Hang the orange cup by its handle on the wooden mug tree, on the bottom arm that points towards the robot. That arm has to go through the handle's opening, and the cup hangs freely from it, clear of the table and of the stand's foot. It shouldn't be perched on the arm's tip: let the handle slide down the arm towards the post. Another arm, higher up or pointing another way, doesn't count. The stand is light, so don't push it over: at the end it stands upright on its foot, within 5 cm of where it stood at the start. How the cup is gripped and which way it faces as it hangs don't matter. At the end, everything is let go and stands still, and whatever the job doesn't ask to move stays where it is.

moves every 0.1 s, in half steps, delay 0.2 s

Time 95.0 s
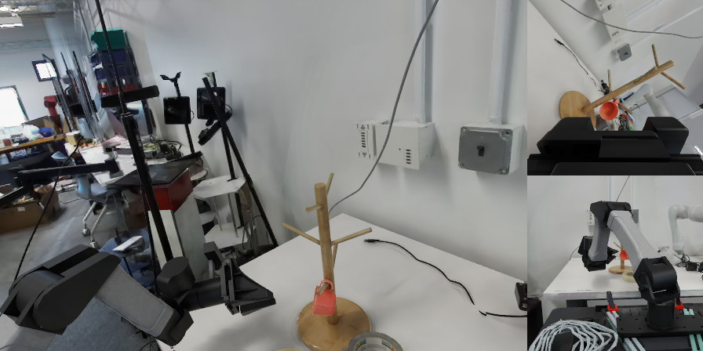C519 R491619382599491507496412453031

hold
hold
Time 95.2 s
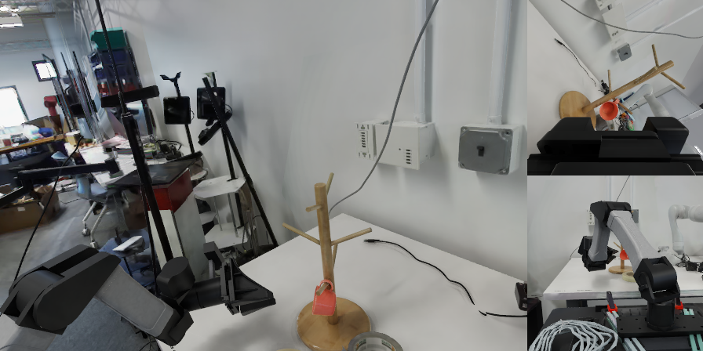C519 R491619382599492507496412453031

hold
hold
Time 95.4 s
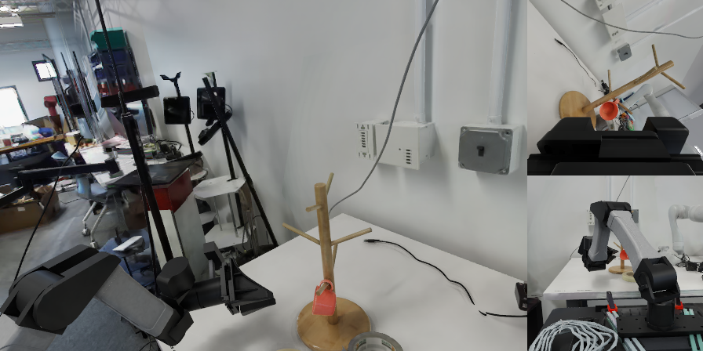C519 R491619382599492507496412453031

hold
hold
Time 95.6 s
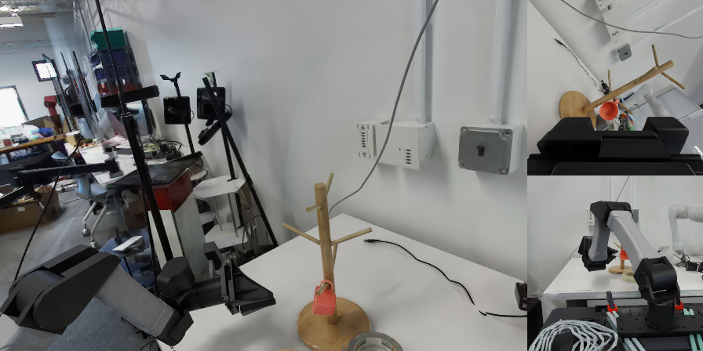C519 R491619382599492507496412453031

hold
hold
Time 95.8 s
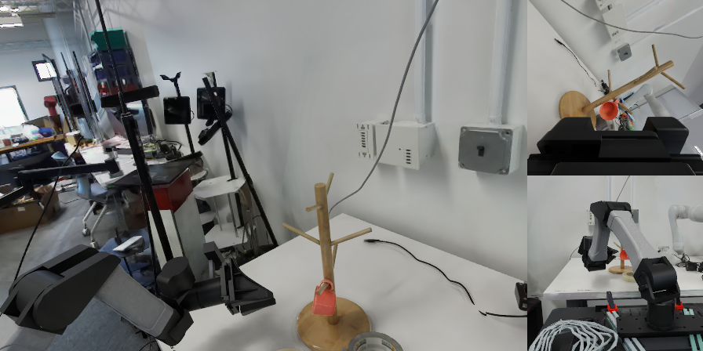C519 R491619382599492507496412453031

done
